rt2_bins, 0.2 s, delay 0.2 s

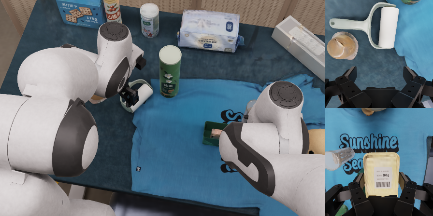R 340 -172 178, 8 3 -100, -100 0 -8, 61. L 435 238 131, -2 7 -100, -45 -89 -6, 85. Camera -115 0 1237, 43 8 -90, 17 -98 0

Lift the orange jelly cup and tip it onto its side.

0 136 135 121 130 126 129 191 141 145 120 126 126 148 1
